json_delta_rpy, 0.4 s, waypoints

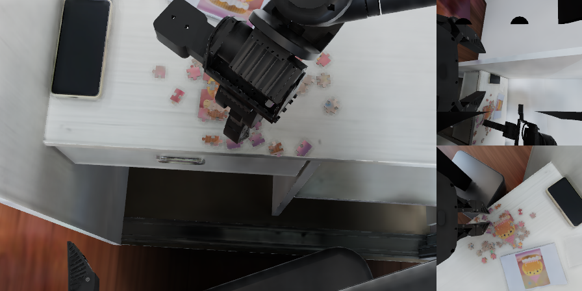R 353 -76 49, 1 -1 -100, 56 -83 1, 25. L 267 234 157, 95 -15 -26, -16 -99 -2, 108. Camera 149 33 797, 24 -7 -97, -30 -95 0

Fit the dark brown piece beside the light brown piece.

{"right": {"position": {"x": -41.3, "y": -34.5, "z": -4.1}, "rotation": {"roll": 0.4, "pitch": 0.5, "yaw": -27.4}, "grip": 0.25}}
